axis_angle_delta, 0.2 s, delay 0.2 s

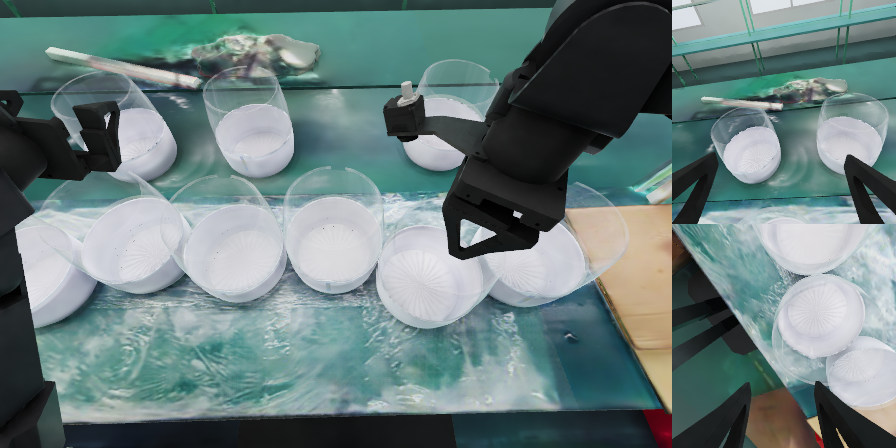R 357 -103 272, -13 9 -99, 86 -49 -16, 49. L 508 334 297, 97 5 -22, 2 -99 -16, 99. Base. Camera 219 23 524, 50 0 -87, -1 -100 -1

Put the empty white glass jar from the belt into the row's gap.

right position: -0.3 -0.1 -0.3; rotation: 0.05 0.84 0.53 0.7; gripper: 5.0
left position: 0.0 0.0 0.0; rotation: 0.08 1.00 0.01 0.1; gripper: 10.0
